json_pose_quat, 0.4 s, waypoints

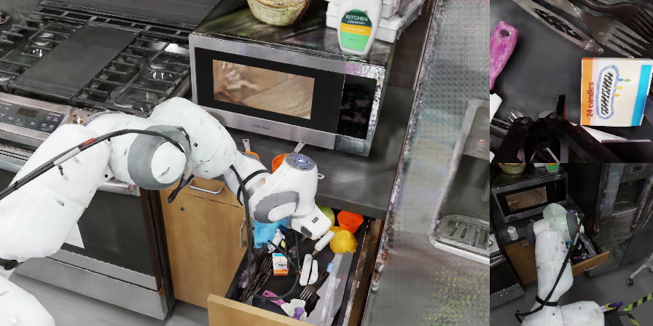R 622 -245 -114, -4 1 -100, 88 47 -3, 80. Camera -221 -540 981, 68 34 -65, 45 -89 0
{"arm": {"position": [0.622, -0.245, -0.114], "rotation": [0.017, -0.515, -0.857, 0.007], "gripper": 0.080}}

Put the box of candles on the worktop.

{"arm": {"position": [0.633, -0.249, -0.126], "rotation": [0.003, -0.519, -0.855, -0.001]}}
